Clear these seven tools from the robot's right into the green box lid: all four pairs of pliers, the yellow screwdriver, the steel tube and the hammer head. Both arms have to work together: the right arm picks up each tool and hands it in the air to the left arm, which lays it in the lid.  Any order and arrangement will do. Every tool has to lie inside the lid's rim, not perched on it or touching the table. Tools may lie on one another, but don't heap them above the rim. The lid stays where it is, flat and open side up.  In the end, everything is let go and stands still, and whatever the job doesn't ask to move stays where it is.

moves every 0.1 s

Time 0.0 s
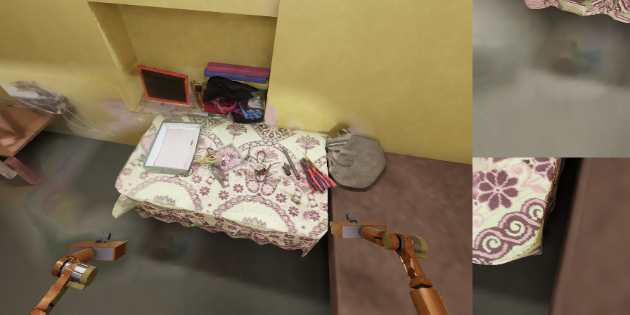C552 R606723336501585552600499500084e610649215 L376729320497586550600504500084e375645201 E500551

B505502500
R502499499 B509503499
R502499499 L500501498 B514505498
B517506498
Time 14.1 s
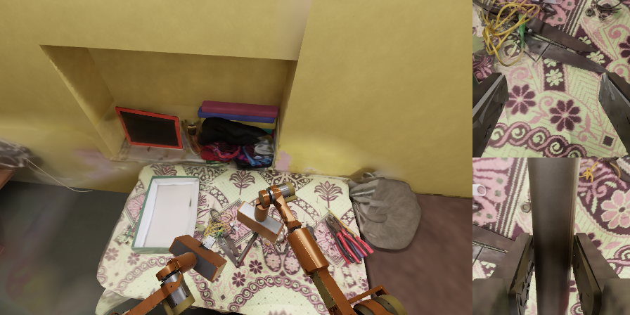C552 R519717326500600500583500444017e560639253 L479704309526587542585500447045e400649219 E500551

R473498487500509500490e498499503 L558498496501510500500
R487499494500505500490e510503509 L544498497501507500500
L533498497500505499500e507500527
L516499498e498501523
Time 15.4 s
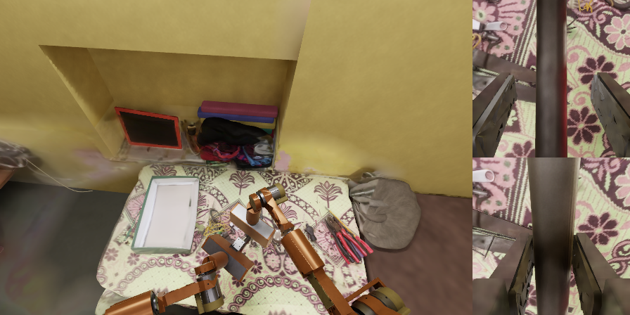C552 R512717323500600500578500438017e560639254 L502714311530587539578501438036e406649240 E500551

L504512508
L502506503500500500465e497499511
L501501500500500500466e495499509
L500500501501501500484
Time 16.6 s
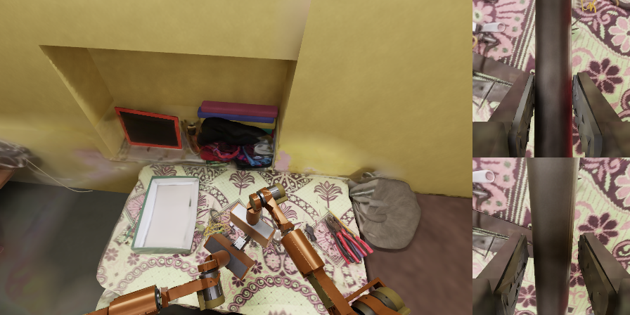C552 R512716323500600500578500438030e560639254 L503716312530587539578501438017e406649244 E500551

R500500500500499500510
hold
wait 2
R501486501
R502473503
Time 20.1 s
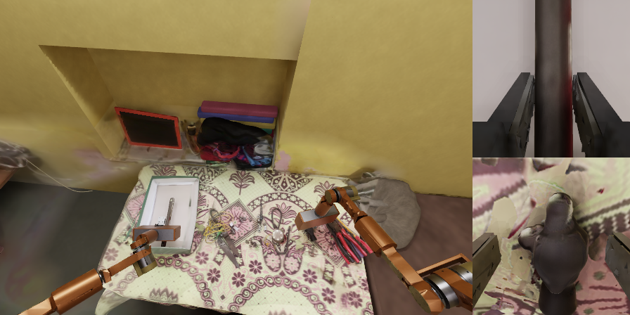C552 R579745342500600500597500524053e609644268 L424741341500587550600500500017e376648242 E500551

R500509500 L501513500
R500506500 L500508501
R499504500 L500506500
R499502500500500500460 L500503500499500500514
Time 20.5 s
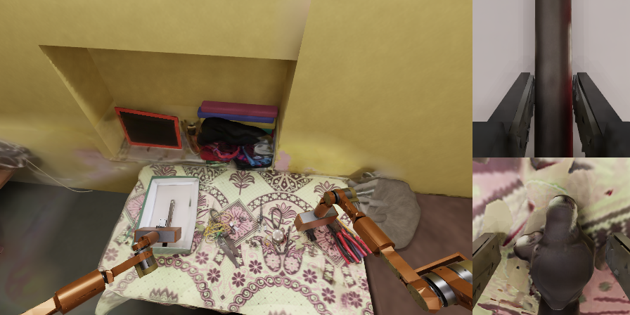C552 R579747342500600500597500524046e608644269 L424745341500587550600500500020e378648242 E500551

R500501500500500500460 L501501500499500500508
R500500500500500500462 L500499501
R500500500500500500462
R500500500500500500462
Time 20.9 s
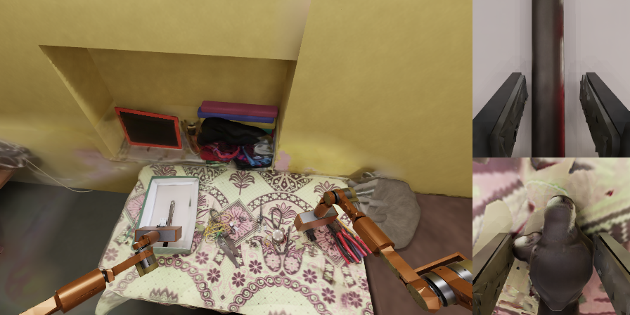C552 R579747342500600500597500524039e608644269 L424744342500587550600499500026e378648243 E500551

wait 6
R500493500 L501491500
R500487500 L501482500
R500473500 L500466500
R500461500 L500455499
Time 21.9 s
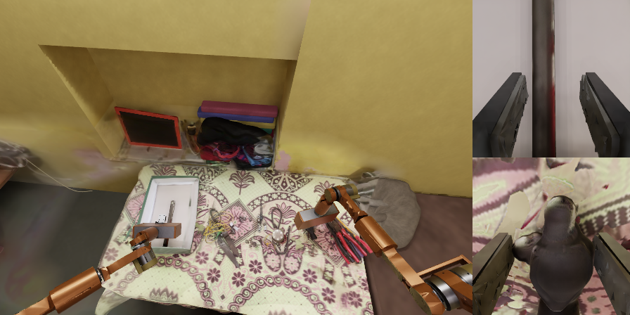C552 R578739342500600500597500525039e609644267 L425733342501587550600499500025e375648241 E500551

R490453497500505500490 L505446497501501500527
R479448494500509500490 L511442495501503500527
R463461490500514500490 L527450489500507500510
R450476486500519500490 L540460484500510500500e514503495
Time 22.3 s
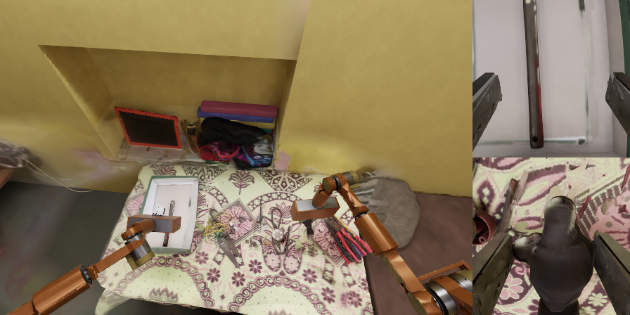C552 R568721339501600500600499507039e605645264 L433711339504586550600500493052e373647240 E500551

R444488483500520500490 L552475480501512500500e521505493
R443494484500520500490 L557487477501513499500
R443497483500521500490 L559495476501514499500
R443496484500521500490e454496488 L559498477501514500500
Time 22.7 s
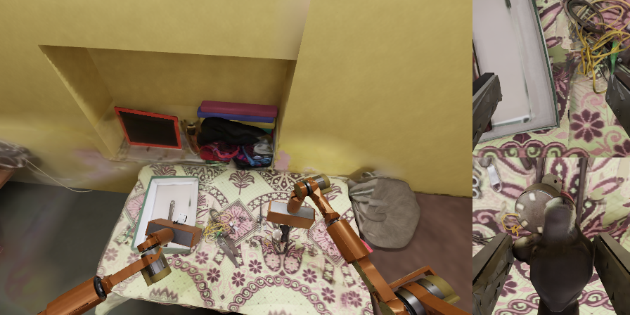C552 R544719332501600499597499475039e587645260 L456706329514586549596500473052e382649238 E500551

R443496484500520501490 L559499476501514500500
R442496483501520501490 L559498477501514499500
R447496484500520500490 L559498477501515500500
R450496485500518500490 L560497477501515500500
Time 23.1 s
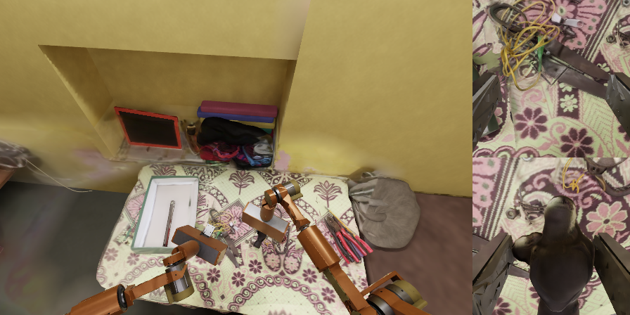C552 R522718326501600499585499447039e570642257 L481706318524585547588501453052e392650240 E500551

R462497490500513500490e481492503 L557497479501513499500
R472498492500509501490e491495506 L552498480501512499500
R488498498500505500490 L539499485500509500500
R496499499 L528499489500507500500e511497515
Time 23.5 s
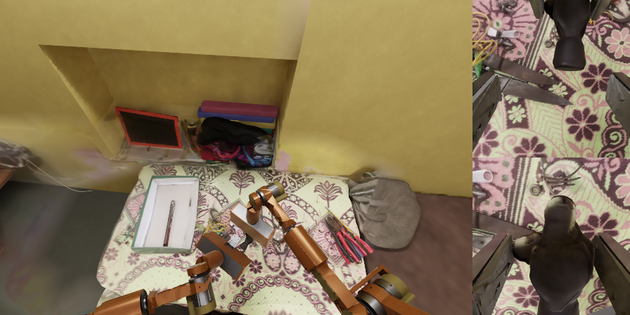C552 R512717323500600499578499437039e565640258 L501705310532585542580500439052e401649243 E500551

L514499495500503500500e502498512
Re505501503 L502499500
Re505501503
hold
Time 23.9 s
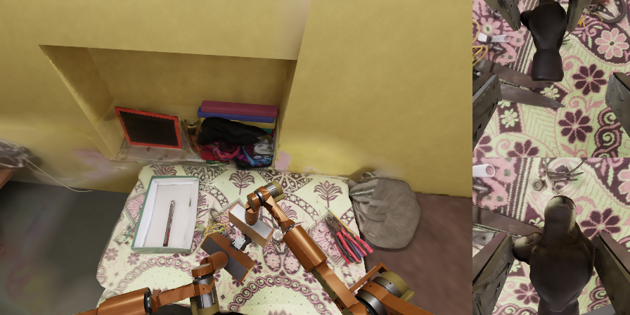C552 R511717323500600499578500437039e566640259 L503705309533585542578501438052e402649245 E500551

hold
hold
hold
hold
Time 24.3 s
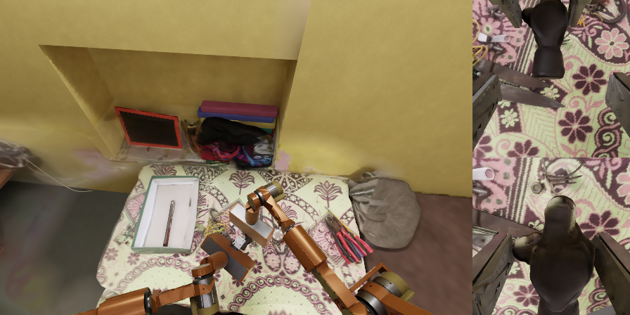C552 R511717323500600500578499437039e566640259 L503705309533585542578501438052e402649246 E500551

L502507505
L503515509501501499500
L504521511501501499491
L506524512500500500491e504497517
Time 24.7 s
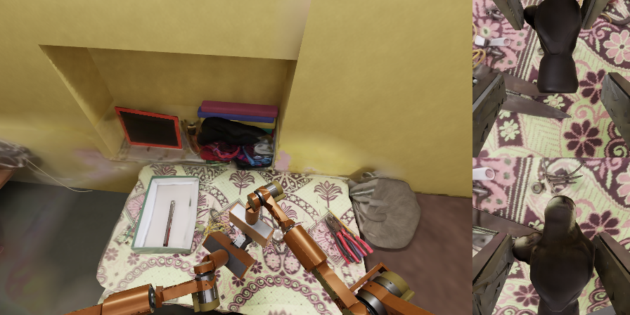C552 R511717323500600500578499437039e566640259 L504712313533584542578501438046e402648248 E500551

L506517510500500500494e504496519
L504510508
L502505504500500500460
L501501501500500500460
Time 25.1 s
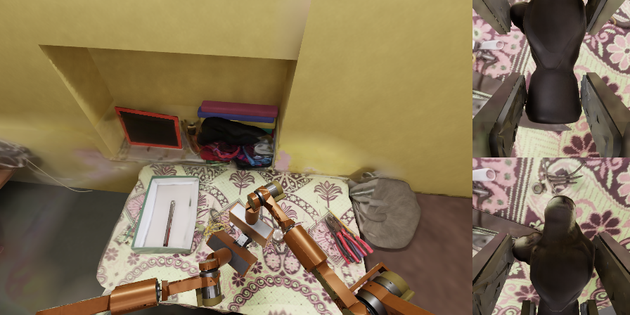C552 R511717323500600500578500437039e566640259 L506716315534584542578500437026e404647252 E500551

L500500501500500500475
L500500501500500500475
L500500500500500500475
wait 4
R500500501501499500515
R500500500500499500515
R500500500500500500511
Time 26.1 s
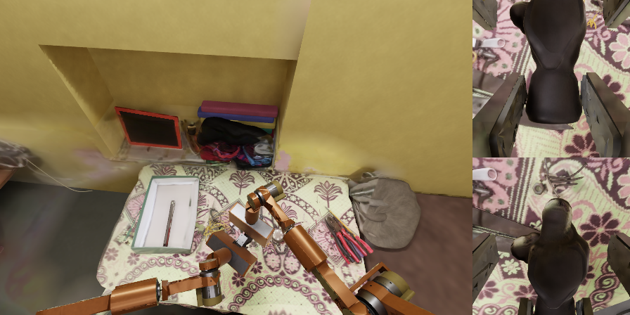C552 R511716323500600500579500438055e566640259 L506717315533584542578500438026e404647252 E500551

hold
hold
hold
R502487501
R502473503
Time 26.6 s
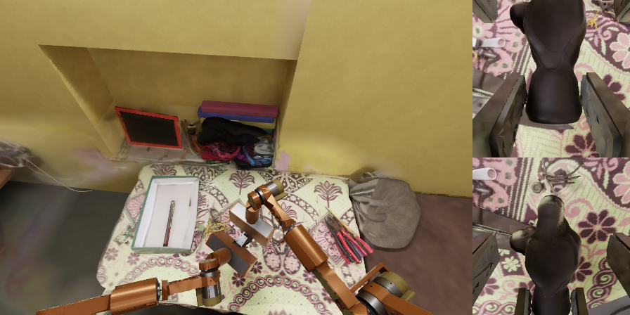C552 R512715323500600500578500438054e566640259 L505717315533584542578500438026e404647252 E500551

R522475508500493502500 L494500495
R542482511500485503500 L487500489e484501498
R557497513501482503500e554514507 L473501501500495500490e477501501
R560508513501480503500e559512506 L461500517500492501490
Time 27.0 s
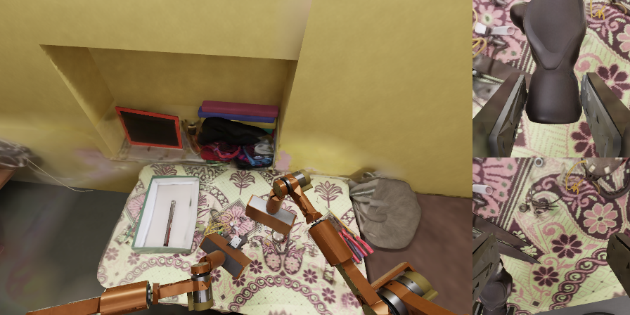C552 R525706328496600500589504454054e579644260 L501716314533584543580499439026e398648252 E500551

R564513512500479503500 L454500533500490501490
R563513512500479503500 L452500543500488500490
R563513513501480503500 L451500547500487500490
R562512512501480503500 L451499547500487500490
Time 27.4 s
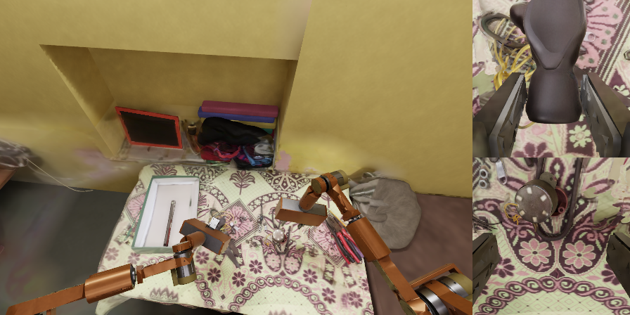C552 R552712332491600499599508485054e602646262 L481716330524585547589500454026e389647255 E500551

R563512512500479503500 L451499547500487500490
R563512512500479503500 L451499548500487500490e490497510
R563512513500480503500 L451499548500487500490e493497510
R562512512500480504500 L452499546500487500490
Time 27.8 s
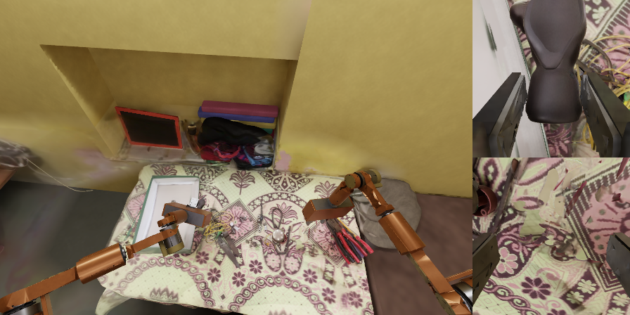C552 R580718338486599495597514522054e624643265 L457716353514585551597500475026e384645261 E500551

R563512512500479504500e534489506 L452499547500487501490
R563512512500479503500e530488508 L452499548500487501490
R552522511501485502500 L453504547501488500490
R542531508500489502500 L453511545501489500490
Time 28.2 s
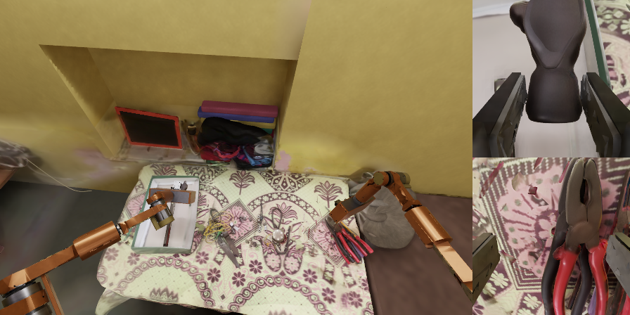C552 R605726342484598491586518547054e635639268 L438718372504585553600500492026e382642269 E500551

R526529505500494501500 L460523538500492500490
R513524504 L468532531500494500490
R505513501 L479530520500497500490
R501503500 L489524512
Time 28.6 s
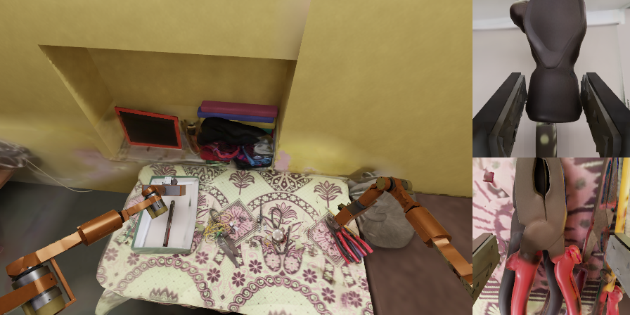C552 R611734343484598491585518549054e635638270 L425729383499585553600501500026e384639276 E500551

L496513506
L500502502
hold
hold
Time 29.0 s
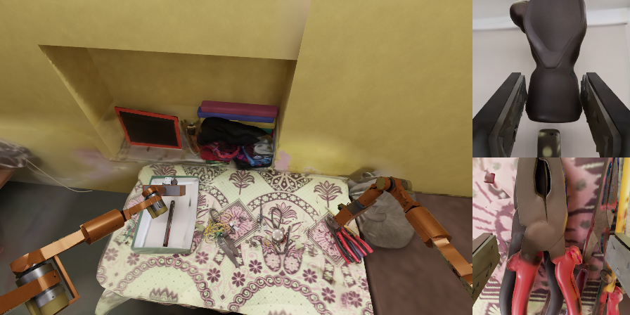C552 R611734343484598491585518549054e635638270 L424732384500585553600501500026e385639277 E500551

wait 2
R497501499499499500500
R493502498499498500500
R493506499 L499509500
R497510499 L499518499
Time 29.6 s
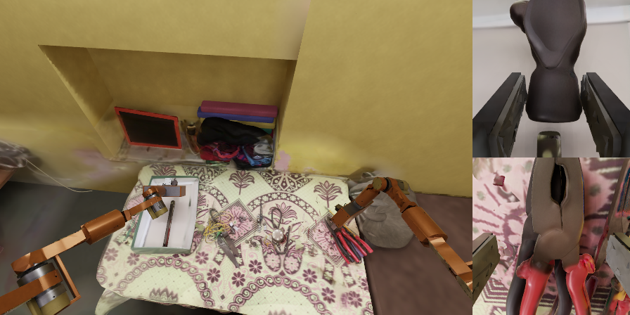C552 R608736343484598490584519551054e633638271 L424735384500585553600501500026e387639278 E500551

R498511499 L501522499
R498511499 L502521500
R498510499 L502516501
R498508499 L501512501
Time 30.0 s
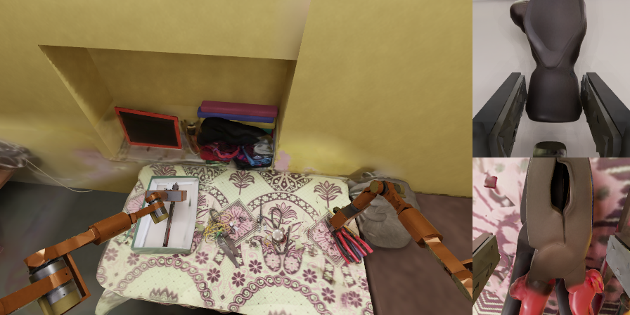C552 R607740342483598490584519551054e632638272 L424743384499585553600501500026e392639279 E500551

R498506500 L500509501
R499504500 L501505501
R500502500500500500460 L501502500500500500514
R500500500500500500460 L501500500500500500508
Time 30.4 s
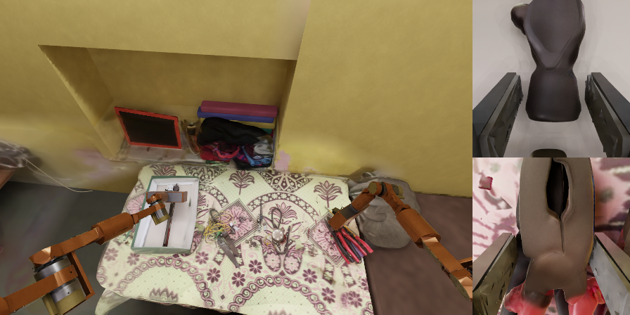C552 R607742342484598490584519550035e631638272 L424745384500585553600501500031e394638280 E500551

R499500500500500500465
R500500500500500500470
R500500500500500500470
R500500500500500500470
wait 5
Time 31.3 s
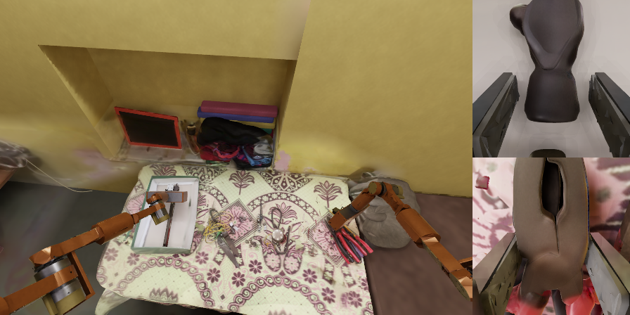C552 R608742342484598490584519551031e631638272 L424745384500585553600501500035e394638280 E500551

R500493500 L500490500
R500486500 L500480500
R497471500 L499464500
R495459499500502500490 L498452499
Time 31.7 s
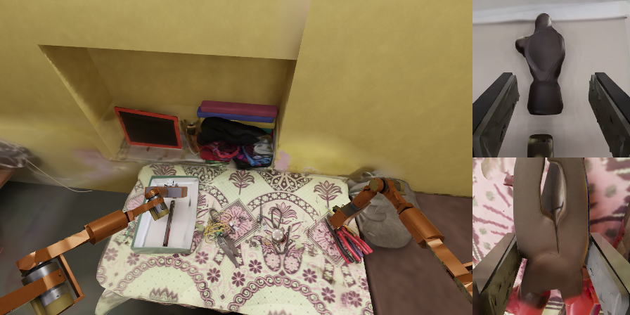C552 R605733342484598490584519551031e632639270 L426733384500585553600500500035e387639277 E500551

R477457496500509498490 L504443494500501499540
R460459492500515497490 L510439488500503500540
R445475488501519497490 L523450475500506500529
R439490486500521497490 L535462464500509500508
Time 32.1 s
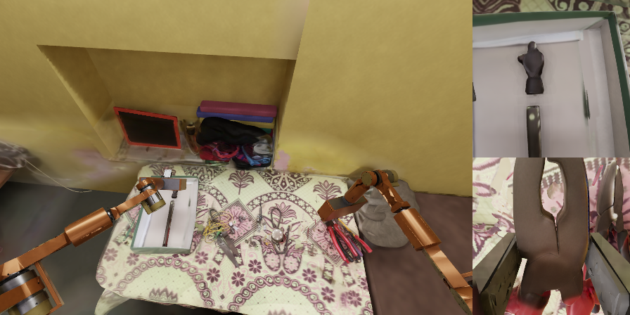C552 R592720340487599494594515532031e630641265 L430711380503584554600500495080e377640274 E500551

R436495486500521497490 L543480456499511500500e505511476
R436496487500521497490 L546492454499512500500e511512475
R436497487500522497490 L548499451499512500500
R435497487500522496490e444507489 L549500452499512500500
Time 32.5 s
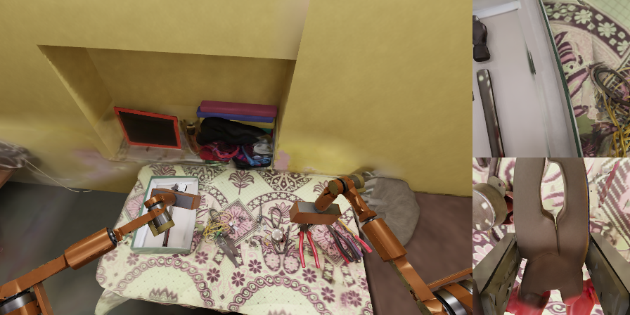C552 R562719333491600498599509494031e608646260 L452706358513585551597500476082e380644263 E500551

R436497487500521496490e442503489 L548500453499512500500
R434496486500522497490 L549499452499512500500
R435496486500522497490 L548500452499512500500
R436496487500521497490 L548500452499512500500
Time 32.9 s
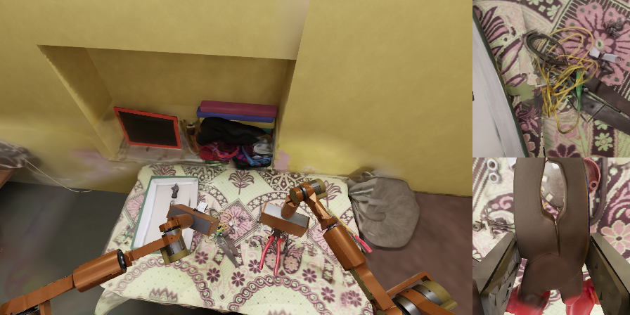C552 R536718327496600499592503461031e585646257 L472706337521586547591500459082e387647256 E500551

R440496488500519497490 L548499452499512500500e522506480
R443496489500518497490 L549499452500512500500e524505481
R456497491500514498490 L547500454500511500500
R468497494500510499490 L543499458499511500500
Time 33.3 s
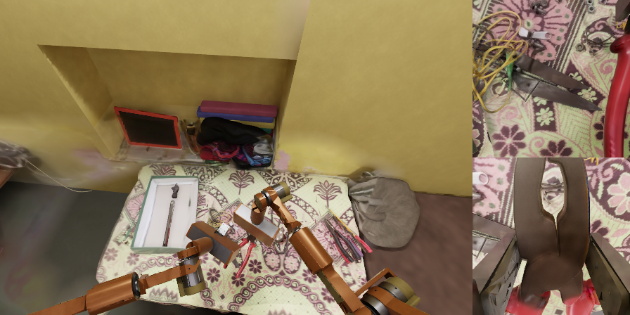C552 R514717323499600499580500440031e568641257 L492705318529586542583500444082e395648250 E500551

R484498497500505499490e496497508 L532499469499508500500
R496499500e507500509 L522499478500505500500
L511500489
L503500497e499499506
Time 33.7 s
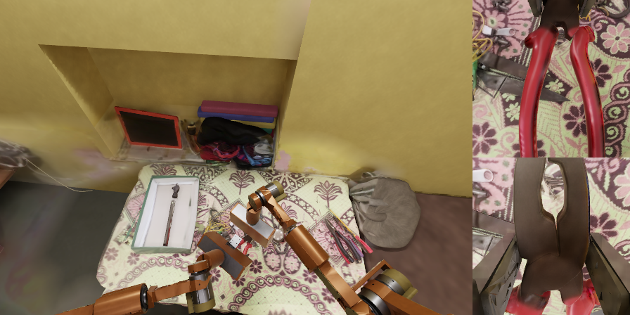C552 R513717323500600500578500438031e568641260 L500705310532586540579500438082e399648248 E500551

Le498499507
hold
hold
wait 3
L505508503
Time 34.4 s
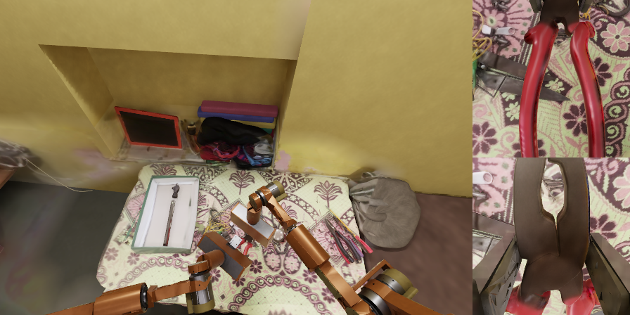C552 R513717323501600500578500438031e568641260 L500706310531586540579500438082e400648249 E500551

L510516506499501501500
L512522510499501501491
L513525512500500500492
L509520509500500500495e507496516
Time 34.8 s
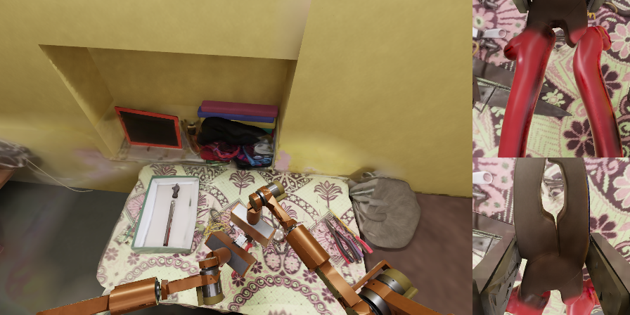C552 R513717323501600500578500438031e568641260 L505716313531587539578500438074e404647252 E500551

L506512506e503496516
L502505505501500500460
L500502502501500500460
L500500500500500500460
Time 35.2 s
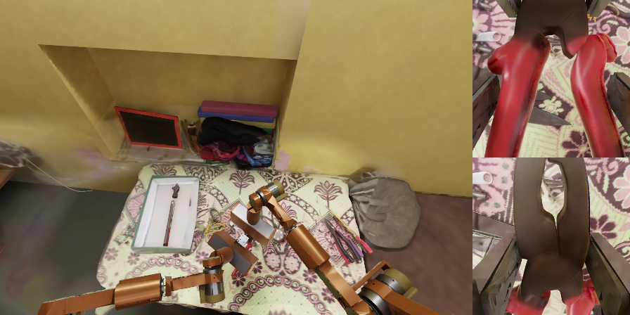C552 R513717323501600500578500438031e568641260 L506718315531587539578500438053e405646256 E500551

L500499500500500500460
L500500500500500500460
L500500500500500500460
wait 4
R500500500500500500519
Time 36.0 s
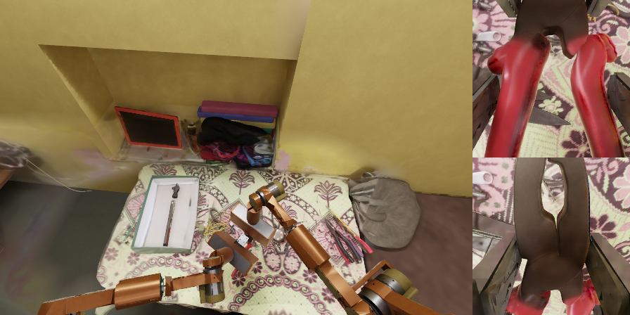C552 R513717323500600500578500438033e568641260 L506718315531587539578500438053e405646256 E500551

R500500500500500500519
R500500500500500500513
hold
hold
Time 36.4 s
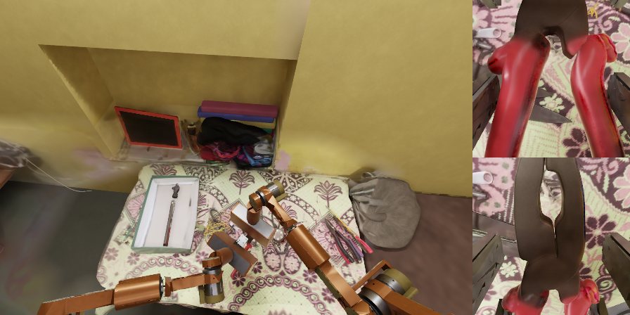C552 R513717323500600500578500438050e568641260 L505719314531587539578500438053e405646256 E500551

hold
R501486501
R502473502
R521476508501492501500 L494500495
R540483512501485502500 L488500489e485501499
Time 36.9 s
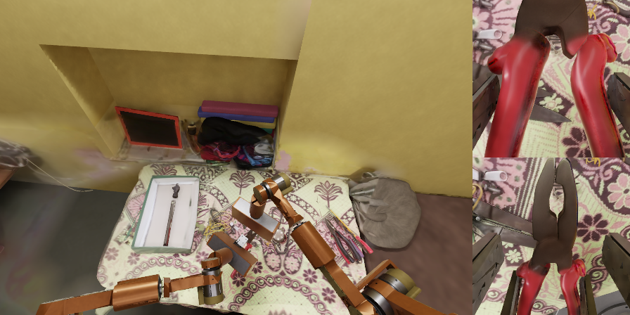C552 R517707325498600501583502445050e573642260 L505718313531587539578500438053e403647255 E500551

R554499513500482501495e549511508 L475499502500495500490e479501502
R556511512500479502495e553510507 L463499519499491501490
R559515513500479502500 L457499536499488501490
R558514513500480502500 L456499545499486500490
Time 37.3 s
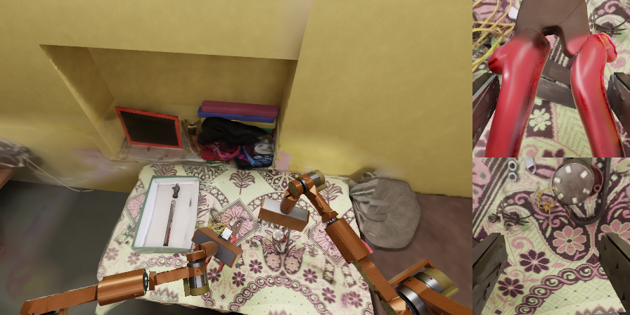C552 R540711330495600499596504473046e593645263 L489718322525588542586500449053e395646257 E500551

R559514513501479501500 L455498550500485500490
R559514513501479501500 L455498549500485501490
R559514512500480502500 L455498549499485501490
R558514512500480502500 L456497550499485500490
